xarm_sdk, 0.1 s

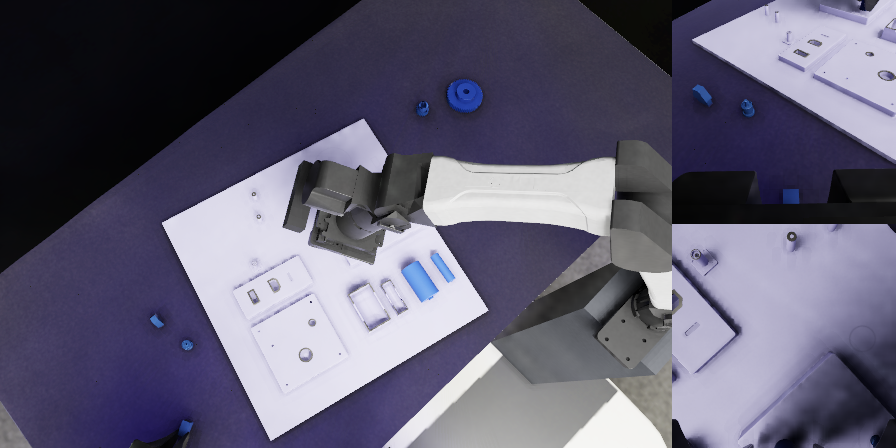R 384 11 38, 28 19 -94, 56 -83 0, 45. L 349 400 22, 40 -77 -50, -89 -47 0, 9. Camera 236 198 880, 22 -20 -95, -68 -73 0
right.set_servo_cartesian([383.7, 10.8, 38.4, -179.9, -19.9, 34.1])
right.set_gripper_position(511)
left.set_servo_cartesian([349.2, 399.7, 21.9, -180.0, -60.2, -62.3])
left.set_gripper_position(106)

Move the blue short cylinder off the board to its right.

right.set_servo_cartesian([383.5, 10.7, 37.9, -179.8, -19.8, 34.2])
right.set_gripper_position(0)
left.set_servo_cartesian([349.4, 399.8, 22.0, -179.8, -60.2, -62.4])
left.set_gripper_position(0)
